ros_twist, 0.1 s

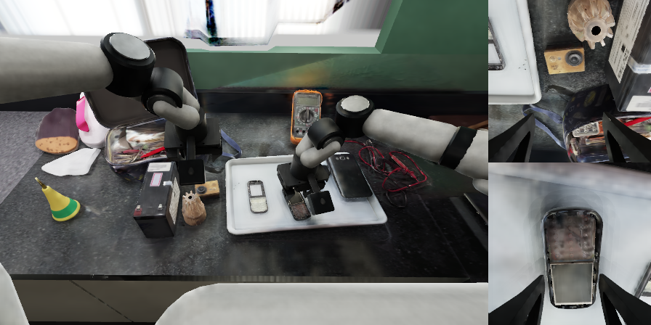R 427 -76 30, 0 1 -100, -24 97 1, 47. L 439 154 149, 21 2 -98, -11 99 0, 59. Base. Camera 66 59 523, 69 -1 -72, 0 -100 1

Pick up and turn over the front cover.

right_twist: {linear: {x: 0.005, y: -0.029, z: 0.122}, angular: {x: -0.02, y: 0.04, z: -0.05}}
right_gripper: {position: 0.047}
left_twist: {linear: {x: 0.000, y: 0.000, z: 0.000}, angular: {x: 0.00, y: 0.00, z: 0.00}}
left_gripper: {position: 0.060}
cmd_vel: {linear: {x: 0.000, y: 0.000}, angular: {z: 0.00}}
